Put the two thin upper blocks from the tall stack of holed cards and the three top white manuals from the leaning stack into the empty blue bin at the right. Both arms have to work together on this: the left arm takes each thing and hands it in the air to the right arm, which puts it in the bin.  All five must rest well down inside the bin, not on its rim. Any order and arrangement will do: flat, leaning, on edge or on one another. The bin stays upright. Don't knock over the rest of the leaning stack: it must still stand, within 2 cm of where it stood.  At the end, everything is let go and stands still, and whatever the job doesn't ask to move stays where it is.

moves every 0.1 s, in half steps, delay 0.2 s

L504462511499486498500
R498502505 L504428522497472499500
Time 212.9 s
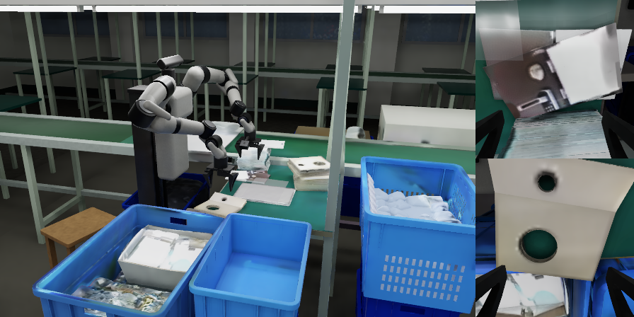C519 R483674648500600498593500464089e415585616 L515672738498600502405498531089e482583805

R498502505 L514408533496464495500
L518418542498464494500
L513434553501464497500e452436509
L517438558501464497500e451438505
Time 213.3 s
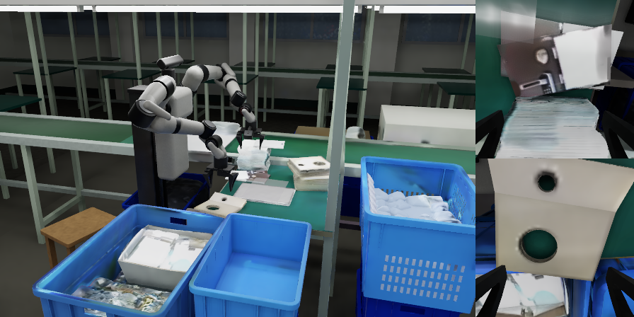C519 R483674648500600498593500464089e415585616 L517657742499600499401499510089e477575807

L529438566501464497500
L531442567501464497500
L524450572500462500493
L519452568500462500494
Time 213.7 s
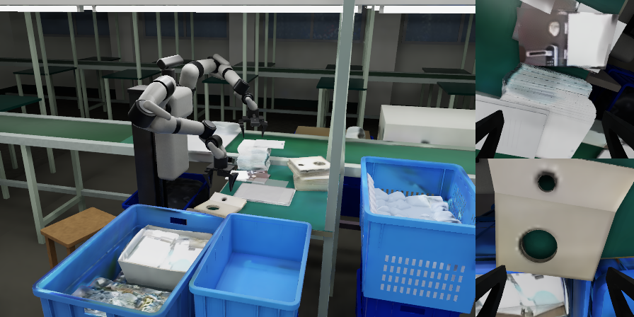C519 R483674648500600498593500464089e415585616 L520647752500600499401500490089e470567809

L521448569500462500494
L520448567501464502500
L511470543501478502500
L502490516500492500500
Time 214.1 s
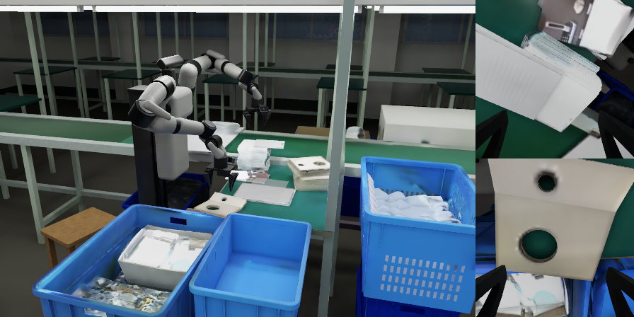C519 R483674648500600498593500464089e415585616 L525637765500600499406500465081e463562810

L496502501
L495502498
L495502498
L497502499
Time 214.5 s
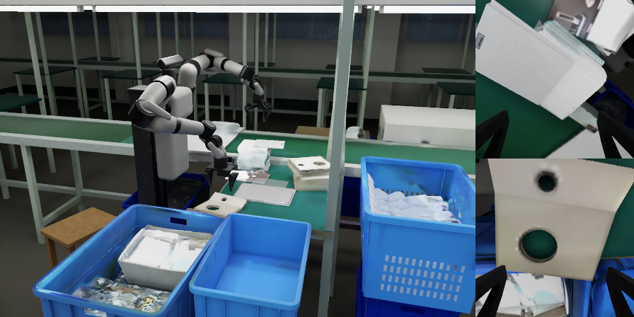C519 R483674648500600498593500464089e415585616 L527634769500600499409500459080e461561811

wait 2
L506508504497492503495
L514514510492484507495
L521518518491480510500
L515516512492488507500
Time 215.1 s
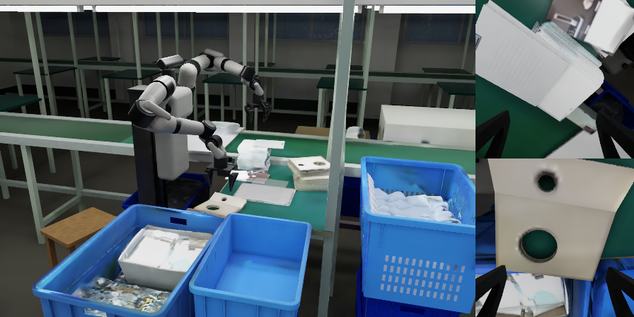C519 R483674648500600498593500464089e415585616 L527635769498600496411497454075e462561811

L514516508492488507496
L517518511491484510495
L523522517491480510500
L512518510493488509500
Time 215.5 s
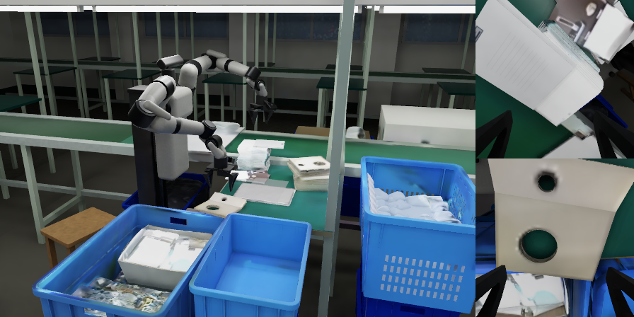C519 R483674648500600498593500464089e415585616 L531637772494599490417490446070e465563810

L512518510492488507495
L519516510490484508495
L521520516489480510500
L514518510493488509500
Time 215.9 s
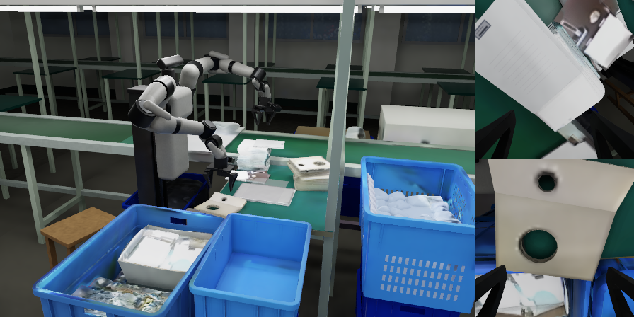C519 R483674648500600498593500464089e415585616 L533640774491598485422483439066e467564810

L512518509493488509500
L516518509489486510500
L520522514487482511500
L512518509492486507500
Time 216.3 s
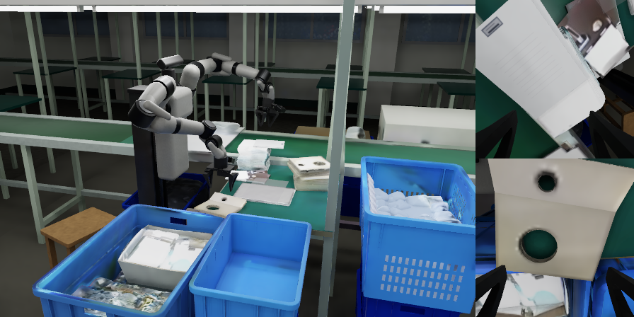C519 R483674648500600498593500464089e415585616 L537642776487597478430476433065e470567809

L510518505492488507491
L516518509491484510491
L521522516488480513494
L509518507491488510500
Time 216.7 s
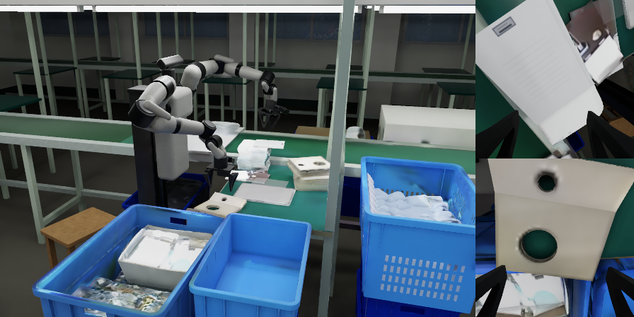C519 R483674648500600498593500464089e415585616 L541645779486594470439467428055e474569808

L508518505492488507500
L514516508490486508500
L516520513491484510500
L510520511491486512500
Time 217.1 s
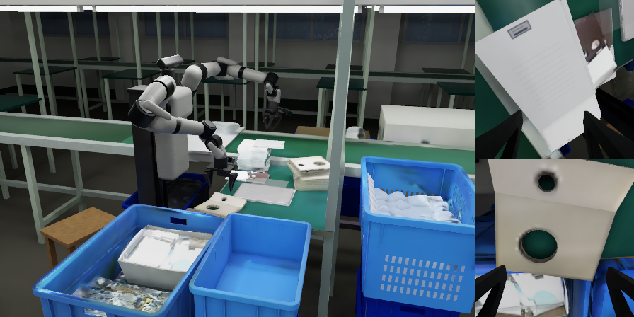C519 R483674648500600498593500464089e415585616 L544648780484591462448459425055e477572807

L512518509493488509490e520510486
L512516510494488507490e516508486
L513510506493490505495
L515504499493492505500
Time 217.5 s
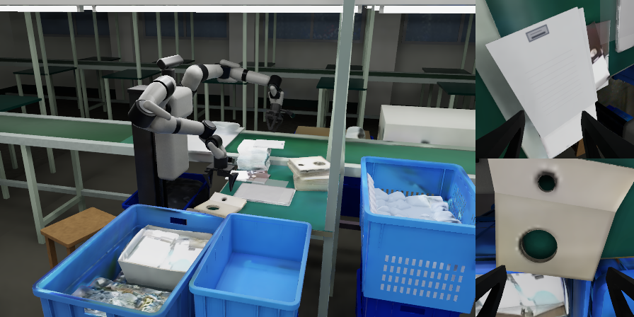C519 R483674648500600498593500464089e415585616 L545651783482588457458453422047e480575806

L510508503493492505500
L507512506496492506500
L505512509498494505500
L505512507498494505496
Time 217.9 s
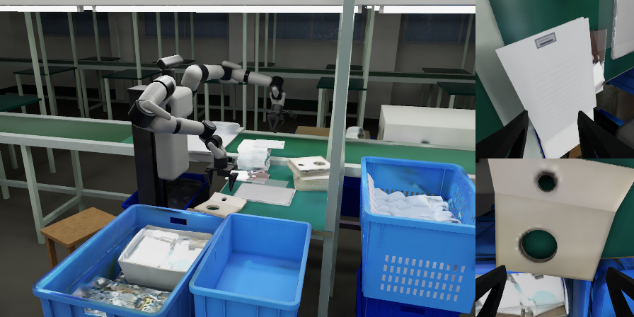C519 R483674648500600498593500464089e415585616 L548652783483586451464448422045e483577804

L506510504495494504500
L505512509497492503500
L505512509498494505500
L505510507498494505500
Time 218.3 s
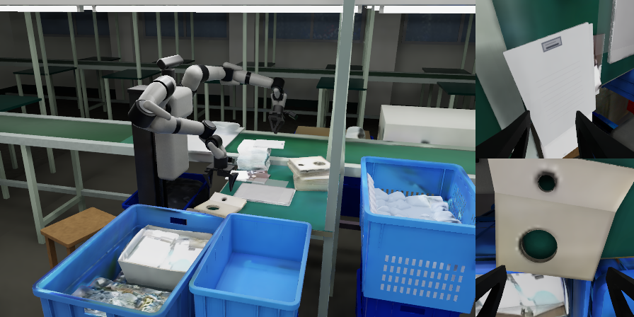C519 R483674648500600498593500464089e415585616 L549653784483584449467446422041e485578803

L504510505496494506500
L504512505496492506500
L505512509498492505500e512502485
L505512507498494505500e512502485
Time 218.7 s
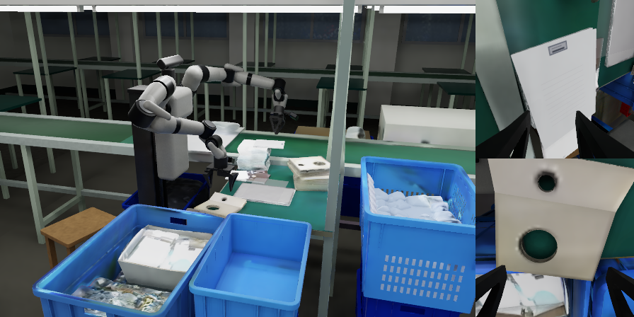C519 R483674648500600498593500464089e415585616 L551654785483582446472443423041e486580802

L505506502496496501500
L508500497
L503502503
L501502504
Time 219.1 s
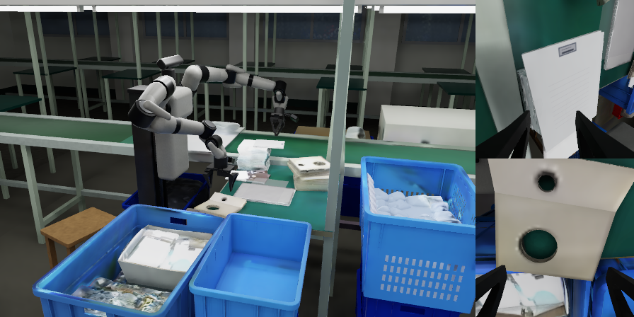C519 R483674648500600498593500464089e415585616 L551655785483581444476441423041e488580800

hold
hold
hold
hold
hold
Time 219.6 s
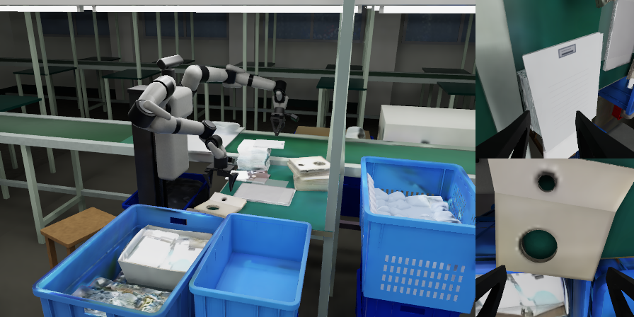C519 R483674648500600498593500464089e415585616 L552655786483581444476441423041e488580800

hold
L499510503486492503500
L499516503474482505500
L494524507469478507500
L496524506466478506500
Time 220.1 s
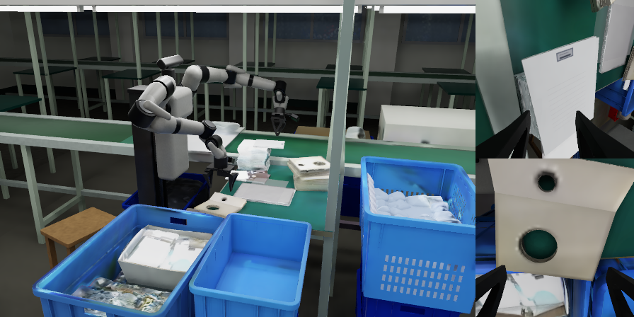C519 R483674648500600498593500464089e415585616 L552656786486576436481435427041e488582801

L498520507468478505500
L496522508468478505500
L496522501466480506495
L496524501466480506495
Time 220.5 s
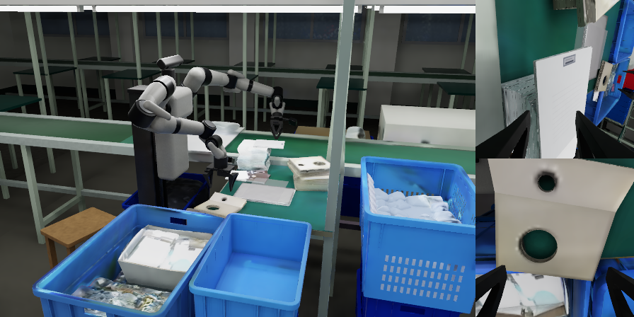C519 R483674648500600498593500464089e415585616 L552660787495559419493419442041e489588801

L497524486476486505494
L499522475486492503500
L501516474492496503500
L500510477
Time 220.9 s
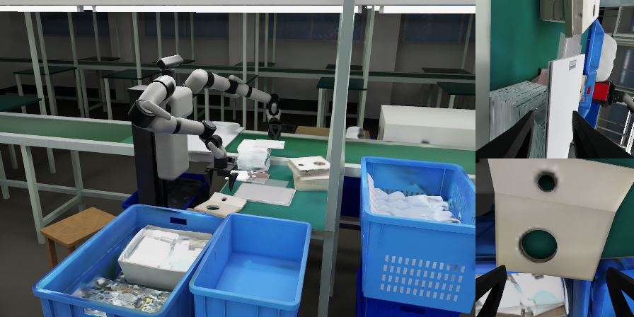C519 R483674648500600498593500464089e415585616 L552663786502544410501410456034e490594801

L499510479e491508512
L498506484500500500492e490506514
L495506491501500502492
L496502506503498501485
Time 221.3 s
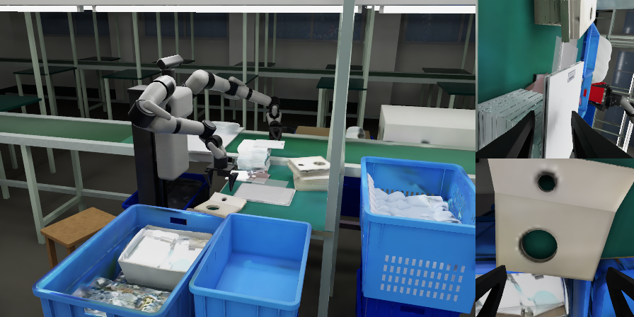C519 R483674648500600498593500464089e415585616 L553665779503540408499408460029e490596802

L496502506503498501491
L494502502501500502495
L496502501
L496502501
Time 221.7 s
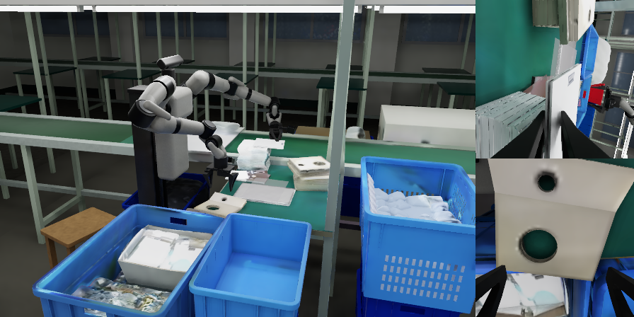C519 R483674648500600498593500464089e415585616 L553665780504541409500409459014e489596803

hold
L498500501500500500486
L499500498500500500486
L499502498500500500489
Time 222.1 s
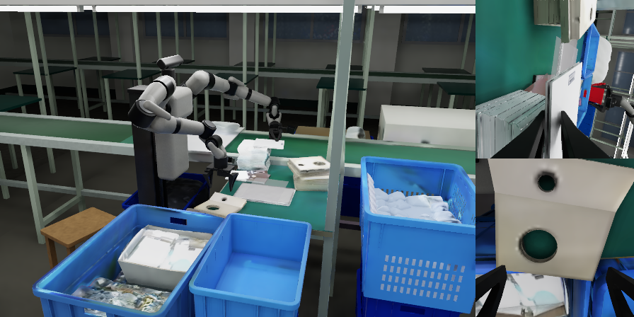C519 R483674648500600498593500464089e415585616 L553665781503541409500409459012e489596803

L498504501503500501490
L498504501503500501490
L498504501
L498490501
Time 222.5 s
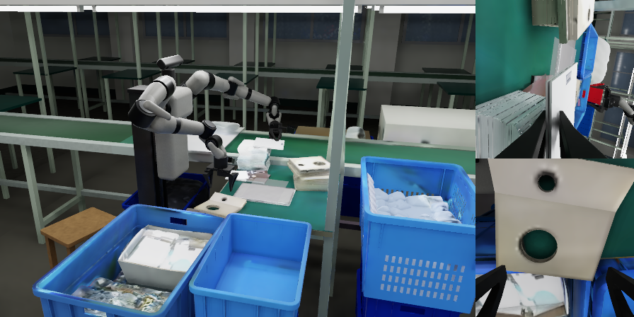C519 R483674648500600498593500464089e415585616 L553665780504541409501409459011e489595803

L500474500
L501450491
L501434487500500500492
L500438489500500500493
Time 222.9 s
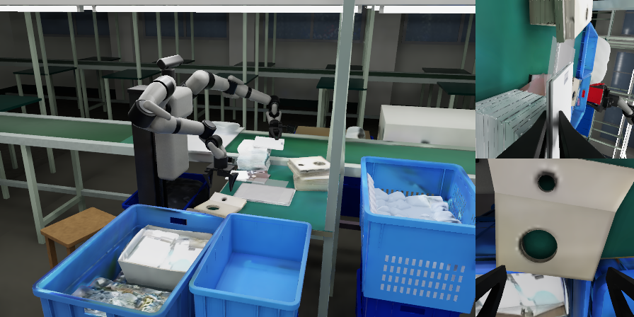C519 R483674648500600498593500464089e415585616 L553662780503542409501409458009e488594803

L504444494499500498495
L495462504497492497500
L487476511497486497500
L480488522499482498496
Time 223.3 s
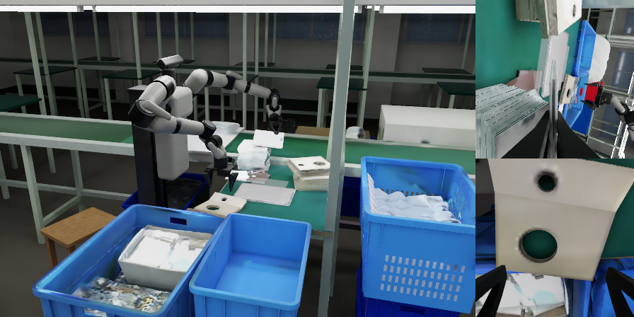C519 R483674648500600498593500464089e415585616 L551652778503542409502409458005e485587806

L483488523499482498496
L483486519499484496496
L493482511498490494496
L492482514499488496496
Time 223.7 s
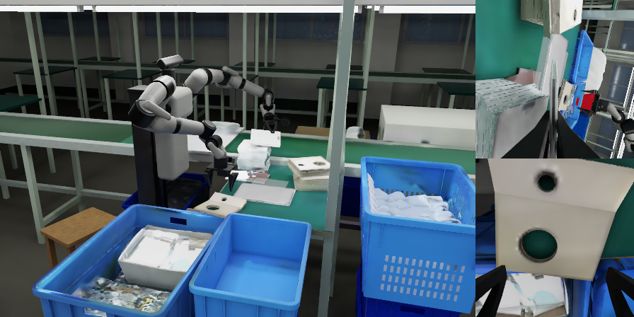C519 R483674648500600498593500464089e415585616 L547653781512543410508410458005e480582809

L490484512499486496496
L483486517499484496496
L484484521499482496496
L485482518499482496496
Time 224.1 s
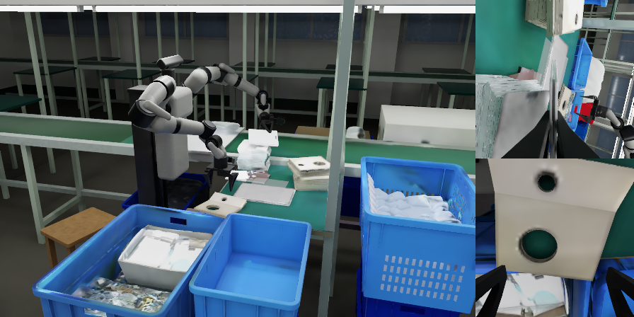C519 R483674648500600498593500464089e415585616 L543653783519543412511410458005e474578811

L494484513499488496496
L495488510498490494496
L491494512496488495496
L485498512497488499496
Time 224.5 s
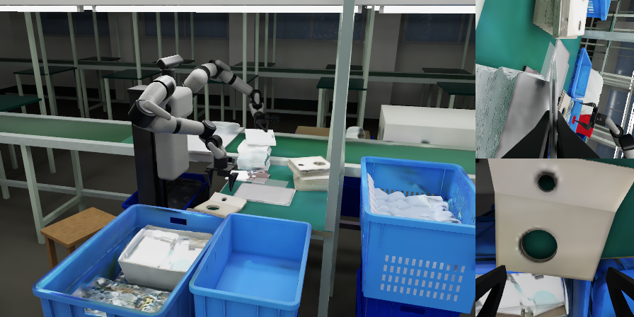C519 R483674648500600498593500464089e415585616 L539653787529543414514410459005e468573812

L499504513499492496514
L505514507499496496509
L506516504497498497507
L501522504497500499510
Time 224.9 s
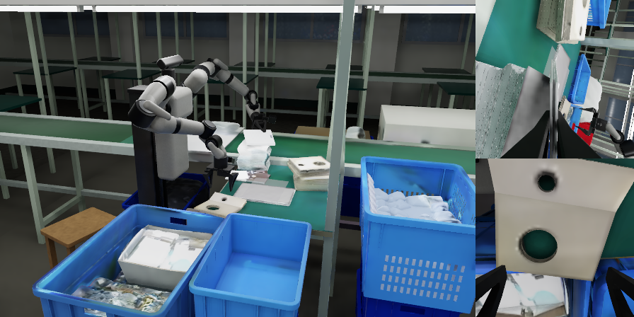C519 R483674648500600498593500464089e415585616 L537655789533543416515410460014e467572813

L502522506497500499510
L500524506497500499507
L502524506497500497513
L503526503499500496512
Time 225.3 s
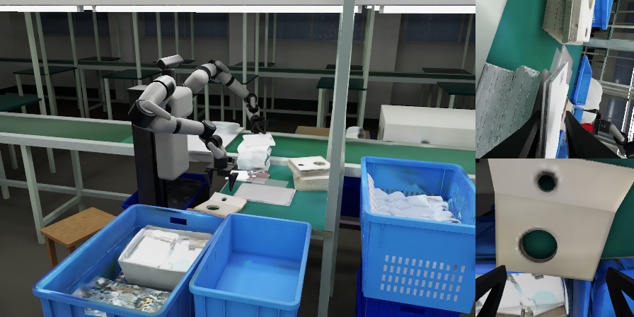C519 R483674648500600498593500464089e415585616 L536660790533543416516410461023e469575813

L503524501499500498507
L498512511
L496504523
L496498529
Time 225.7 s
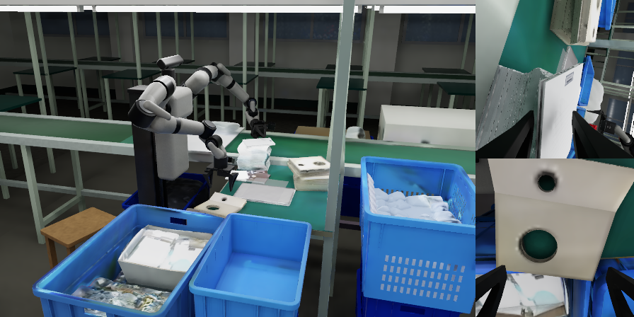C519 R483674648500600498593500464089e415585616 L536665791533542416516409461034e470577813

L495494527
L493492528
L495490532
L498490524
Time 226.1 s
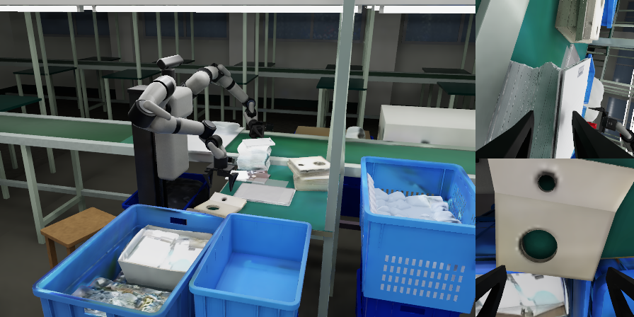C519 R483674648500600498593500464089e415585616 L533666796533542415516409461034e470578813

L503456514499498498505
L504424505497500499505
L507418495499504496511
L511432483500506494509
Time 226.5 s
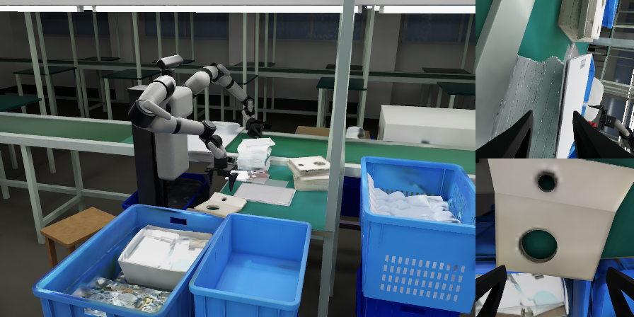C519 R483674648500600498593500464089e415585616 L531661799532543416518410461038e469576813

L506462470500510496527
L505478466501510497523
L503486469501510497514
L505484468499510498500
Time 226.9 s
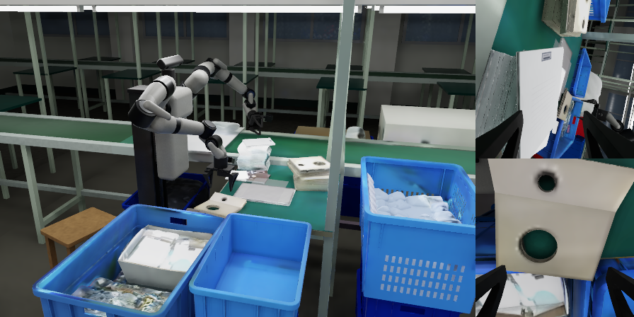C519 R483674648500600498593500464089e415585616 L532654795529544415515410459066e466571813

L506484470499510498500
L506486470499510496500
L505488473499508496500
L506488476499508498523
